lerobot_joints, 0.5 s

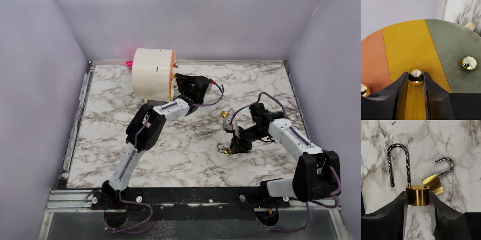R joints 9 78 49 -56 -42 -72, 197 -183 83, -6 68 -73, 99 -8 -15, 31. L joints -41 136 102 10 -51 75, 544 43 138, 94 21 -26, -27 3 -96, 22. Camera -154 49 962, 49 -1 -87, -1 -100 0
{"right_j1.pos": 8.7, "right_j2.pos": 78.1, "right_j3.pos": 48.8, "right_j4.pos": -56.4, "right_j5.pos": -42.1, "right_j6.pos": -71.8, "right_grip.pos": 34, "left_j1.pos": -40.6, "left_j2.pos": 135.8, "left_j3.pos": 101.5, "left_j4.pos": 10.1, "left_j5.pos": -51.2, "left_j6.pos": 75.1, "left_grip.pos": 24}

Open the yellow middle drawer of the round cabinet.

{"right_j1.pos": 9.4, "right_j2.pos": 79.2, "right_j3.pos": 45.4, "right_j4.pos": -58.3, "right_j5.pos": -66.6, "right_j6.pos": -109.0, "right_grip.pos": 0, "left_j1.pos": -41.3, "left_j2.pos": 136.5, "left_j3.pos": 103.1, "left_j4.pos": 8.8, "left_j5.pos": -51.2, "left_j6.pos": 75.2, "left_grip.pos": 0}
